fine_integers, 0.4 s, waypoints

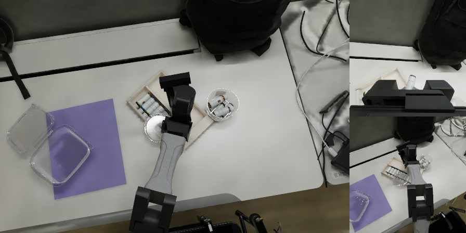R 620 -246 108, 87 -10 -49, -4 -99 12, 21. Camera 251 -164 1089, 27 -5 -96, -18 -98 0
62016,-24588,10837,26053,364,15173,2080

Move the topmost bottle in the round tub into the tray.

61852,-22119,5437,26653,2006,15171,1554
